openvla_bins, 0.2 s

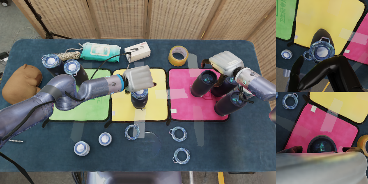R 300 -70 737, -23 45 87, -43 -84 32, 85, tips -11 81 133, -19 151 142, -27 81 91, -40 84 74, -56 80 64. L 6 -17 708, 5 47 88, 94 -31 12, 86, tips 21 76 136, 32 148 144, 34 79 85, 49 83 74, 61 81 59. Camera 865, 0 -35 -94

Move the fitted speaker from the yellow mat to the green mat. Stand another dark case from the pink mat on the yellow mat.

132 127 128 128 128 129 225 128 128 128 128 128 128 128 128 128 128 128 128 128 128 128 128 128 128 128 128 128 236 128 128 128 128 128 128 128 128 128 128 128 128 128 128 128
